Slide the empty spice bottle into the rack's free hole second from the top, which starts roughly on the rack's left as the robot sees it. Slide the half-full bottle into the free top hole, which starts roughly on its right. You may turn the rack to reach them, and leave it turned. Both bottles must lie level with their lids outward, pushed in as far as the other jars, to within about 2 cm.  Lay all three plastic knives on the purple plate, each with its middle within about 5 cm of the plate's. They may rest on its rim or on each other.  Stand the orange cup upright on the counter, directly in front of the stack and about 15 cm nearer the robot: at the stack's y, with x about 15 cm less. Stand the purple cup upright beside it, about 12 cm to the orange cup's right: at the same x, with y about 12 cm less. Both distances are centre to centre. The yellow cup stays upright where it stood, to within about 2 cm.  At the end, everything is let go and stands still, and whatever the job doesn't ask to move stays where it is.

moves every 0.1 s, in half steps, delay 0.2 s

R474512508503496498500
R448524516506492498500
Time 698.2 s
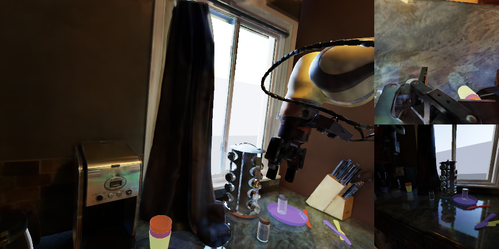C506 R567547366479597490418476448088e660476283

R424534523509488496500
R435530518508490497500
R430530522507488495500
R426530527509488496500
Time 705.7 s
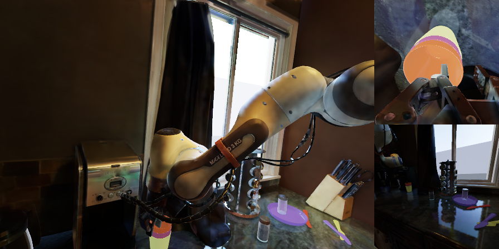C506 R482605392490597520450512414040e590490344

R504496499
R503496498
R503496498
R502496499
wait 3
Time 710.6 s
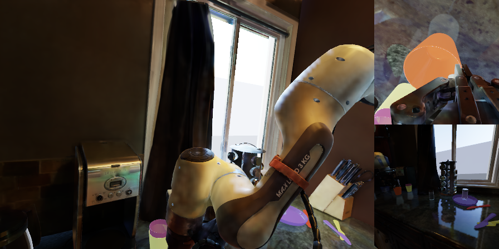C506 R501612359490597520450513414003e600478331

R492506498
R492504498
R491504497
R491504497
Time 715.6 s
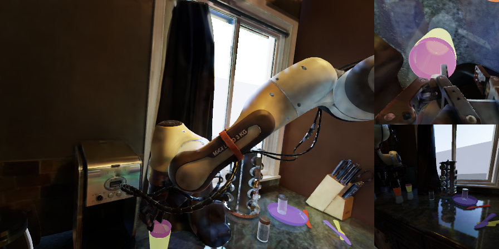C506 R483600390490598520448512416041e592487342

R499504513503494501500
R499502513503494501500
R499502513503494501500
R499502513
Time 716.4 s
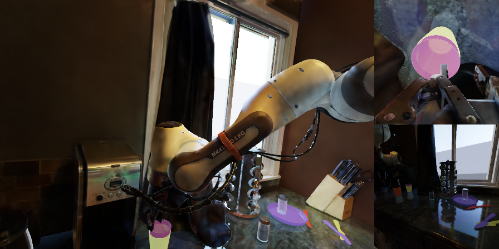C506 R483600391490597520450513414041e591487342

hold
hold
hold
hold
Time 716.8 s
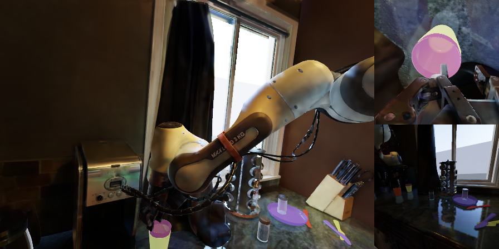C506 R482601392489597521450513414041e591488343

R502514499
R501526497
R501536497
R502538499
R502526499
R503520501
R501516502
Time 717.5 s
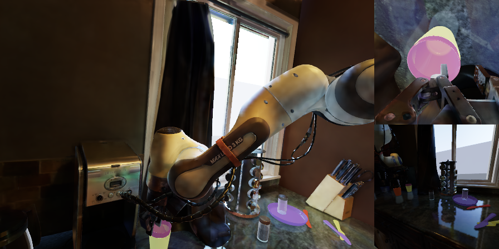C506 R482606391489597520451512414041e590489344

R501516502
R501518504
R499520503
R499516503
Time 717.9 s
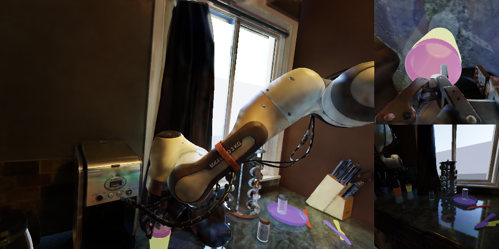C506 R482608392489597520452512413041e589491345

R498510501
hold
hold
hold
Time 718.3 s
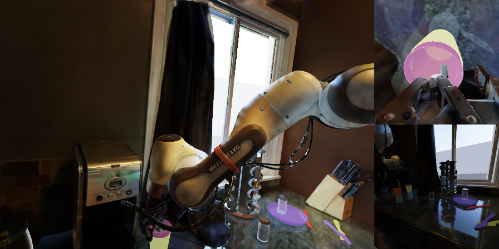C506 R482610392489597520452512413041e588491345

hold
R499500498502504499460
R499500498500502500460
R500500500500500500463
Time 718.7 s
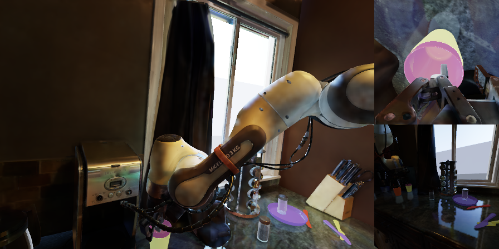C506 R482610392489597520450512414037e588491345

R501500502499500498473
R501500502499500498482
R502500499499500498491
hold
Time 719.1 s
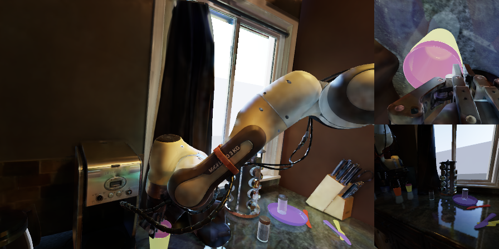C506 R481610392489597521450513414003e588491345

hold
hold
hold
hold
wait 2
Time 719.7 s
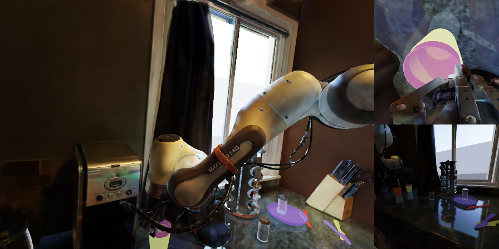C506 R482610392490597521450513415003e588492345

R513454491
R525408483
R531364481
R540334480
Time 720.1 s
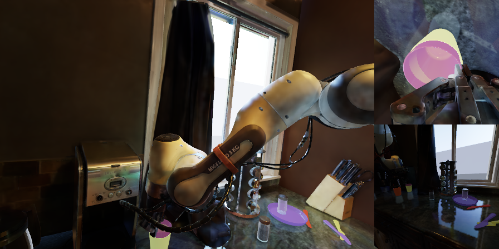C506 R482605392490597520449513415003e590489343

R567370473
R590422465
R611470457
R597496465
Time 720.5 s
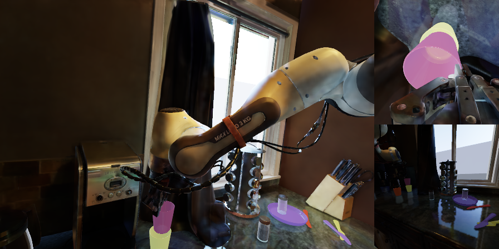C506 R485587389490597521449513415003e597482338

R594504464
R594504464502496506497
R601506460502496506497
R588500466502496506497
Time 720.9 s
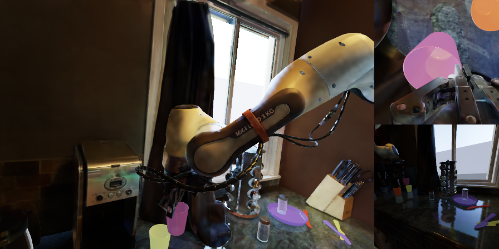C506 R498588385492598520449513415003e605476333

R590502465502496506497
R592508464502496506497
R598514462502496506497
R583510469503498508497
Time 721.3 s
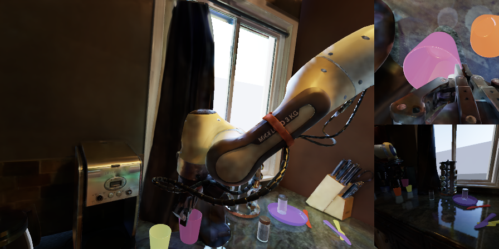C506 R509591380493598519449513415003e611473328

R574526473503498508497
R567540478505498507497
R566554479505498507497
R553546485505498507497
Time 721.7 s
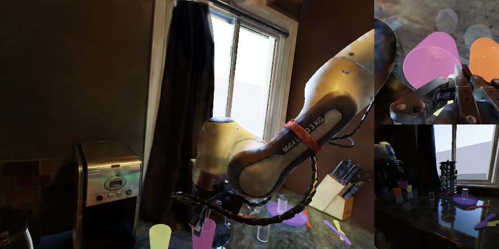C506 R519596375492598519450513415003e616470324

R539544493505500507497
R523540499505500507497
R512538504505500507497
R506538505505500507497
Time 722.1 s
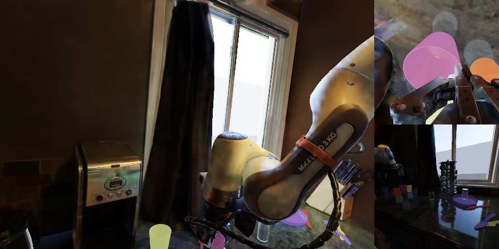C506 R525604372492598519451513414003e616470324

R503534505503500505497
R502528506502502506497
R501522504502502506497
R499518506503502508497
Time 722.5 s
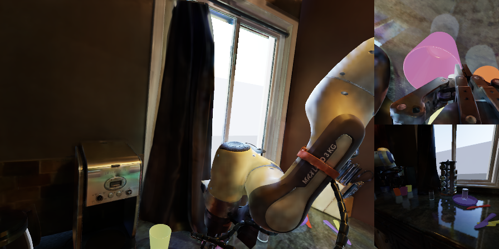C506 R526610372492598519451513414003e614471327

R499516506503500508497
R501516504502500506497
R501512504502500506497
R501506504502500506497
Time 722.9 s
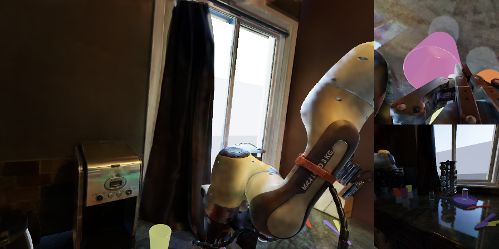C506 R526613372492598519451513414003e612472329

R498500504503500508497
R498496504503500508497
R499498503502500506497
R499498503502500506497
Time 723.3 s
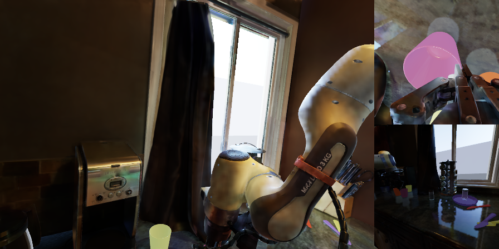C506 R526614372492598519451513414003e612473329

R502498503
R504498502
R504498499
R504498499
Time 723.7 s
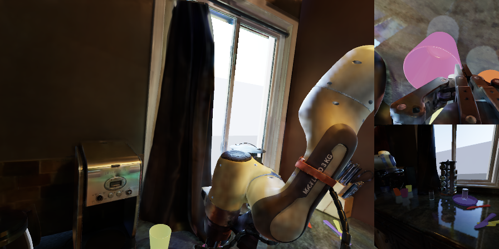C506 R526614373489597520450512414003e612473330

R503498498
R503498498
R503498498
R503498498
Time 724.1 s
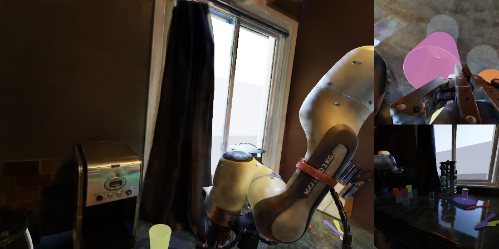C506 R526614373489597520450512414003e612473330

R503498498
hold
hold
hold
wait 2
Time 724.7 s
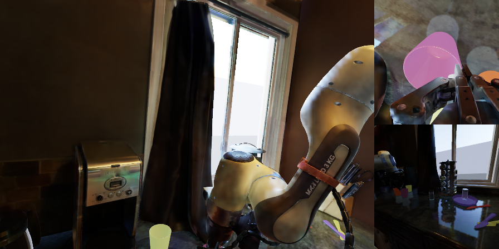C506 R527614373489597520450512414003e612473329

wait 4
R498498501500500500527
R498498501500500500527
R498500501500500500525
R500500500500500500516
R500502500500502500507
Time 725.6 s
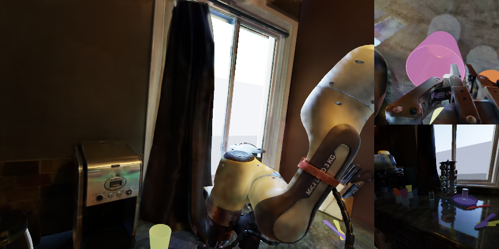C506 R527614373489597520450512414023e612472329

hold
hold
hold
hold
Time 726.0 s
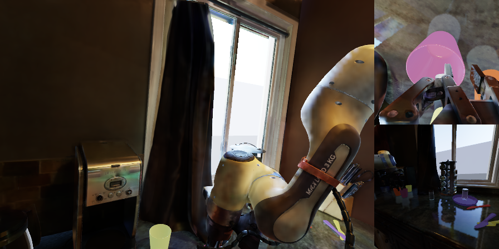C506 R527614373489597520450512414031e612472329

hold
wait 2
R507458500
R516414499
R532388529
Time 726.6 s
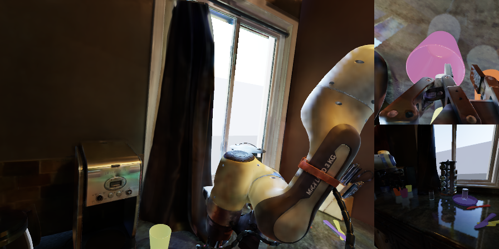C506 R527613373489597521449512415031e614472327

R551376560501500497500
R566384586
R573396598499500498500
R568404602497500499500
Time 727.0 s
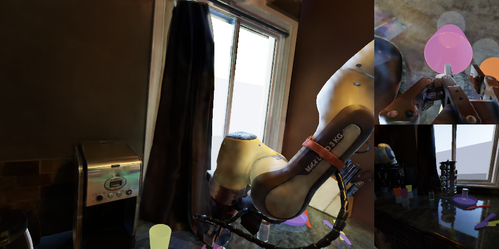C506 R531597379490597521447513416031e622469321

R562408601496500501500
R556408600496500501500
R553408602494500499500
R552410603493500500500
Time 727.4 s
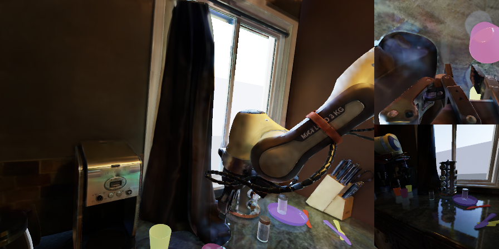C506 R543582398492597522445514418031e630467316

R550412604494500502500
R551414606494498502500
R549418607494498502500
R543428597494498502500
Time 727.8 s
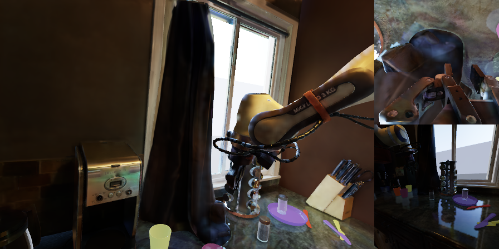C506 R551570412493597522443514419031e633467316

R534438588494498502500
R528450583494498502500
R512472560492496503500
R513476561492496503510
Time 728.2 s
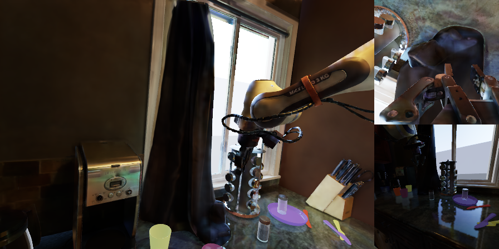C506 R560558425494597522441514421031e633467317

R517476566494496502510
R522468577494496502506
R514476563494496502500
R515474567494496502500
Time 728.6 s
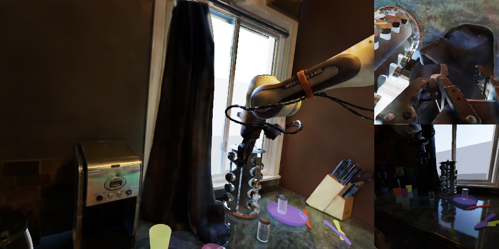C506 R565553433495598521440514421041e632468320

R517474571494496502500
R522470582494496502500
R514478566493494505500
R516478569493494505500
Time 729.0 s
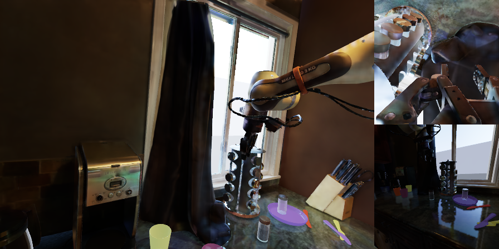C506 R569548442496598521439514422039e631468324

R518478575495496503500
R523472583494496502500
R513482569494496502500
R514480573495494503500
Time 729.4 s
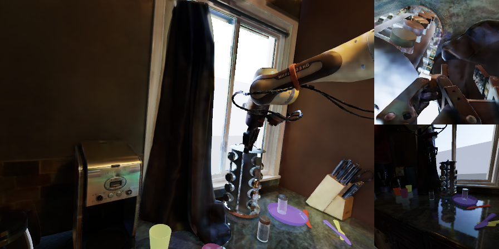C506 R575543450496598520438513423039e629469329

R515480577495494503500
R523474586495496503500
R514482570495496503500
R515482575495494503500
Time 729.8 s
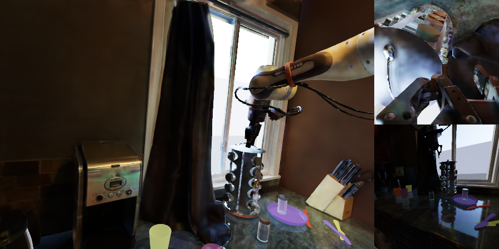C506 R580539459496598519437513424039e627471335

R516480579495494503500
R518478582497494502500
R512484574497494502500
R502500569494494502500
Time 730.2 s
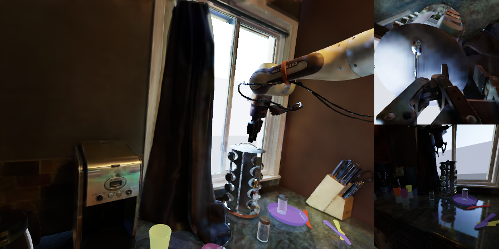C506 R585534468497598519435512425039e625474342

R491512564491492501500
R487520562491492501500
R486522558491492501500
R486522551491492501500
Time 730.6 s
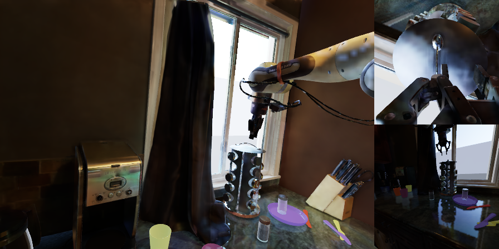C506 R587533475498599516435511425039e622478349

R487518545492492503500
R487516541494492502500
R487516538495492503500
R486516536495492503500
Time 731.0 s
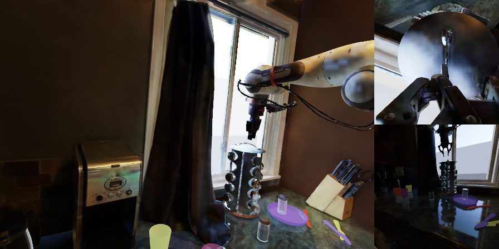C506 R587535480499599513435509425039e620482356

R487516533495492503500
R487514526495492503500
R486514522498490504500
R485514517498490504500
